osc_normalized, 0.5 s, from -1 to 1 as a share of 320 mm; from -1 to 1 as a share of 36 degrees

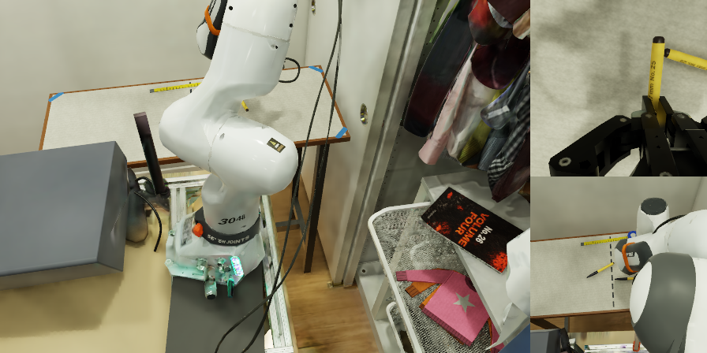R 544 -7 16, 0 0 -100, -36 93 0, 10. Camera -564 -47 932, 65 -2 -76, -3 -100 0

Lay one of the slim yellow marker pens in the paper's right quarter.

[0.104, -0.198, -0.003, 0.004, 0.002, -0.145, 1.00]
